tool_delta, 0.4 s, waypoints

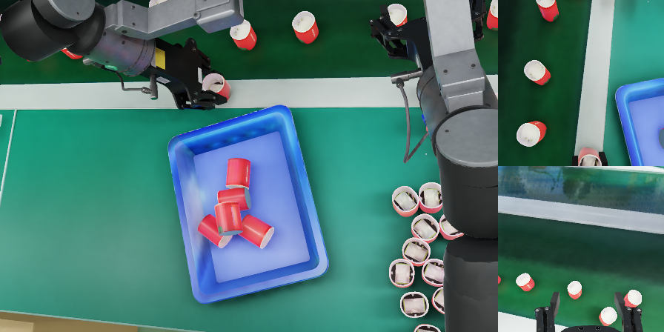R 36 566 311, -8 57 82, 100 2 9, 70. L -230 678 296, 34 94 3, 8 0 -100, 27. Camera 707, -25 93 25, 97 26 0

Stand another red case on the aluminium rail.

L499500504499500499517
